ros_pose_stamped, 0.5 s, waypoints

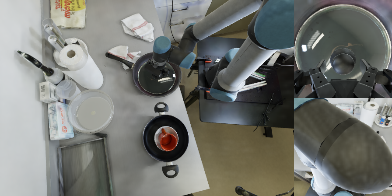R 355 -116 65, 0 0 -100, 69 -72 0, 70. Camera 523 262 919, -7 -27 -96, -97 24 1
pose: {position: {x: 0.3551, y: -0.1164, z: 0.0654}, orientation: {x: -0.928, y: -0.373, z: -0.001, w: 0.002}}
gripper: {position: 0.0701}

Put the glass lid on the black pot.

pose: {position: {x: 0.3551, y: -0.1164, z: 0.0671}, orientation: {x: -0.928, y: -0.373, z: -0.001, w: 0.002}}
gripper: {position: 0.0027}
